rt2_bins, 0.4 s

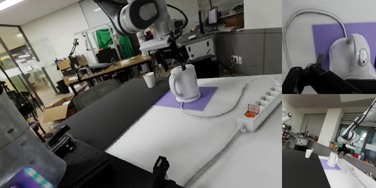R 594 -120 208, 17 -2 -99, 12 99 0, 88. Camera 26 -420 391, 66 66 -36, 58 -76 -30

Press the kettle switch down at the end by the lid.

0 125 124 114 132 152 123 2
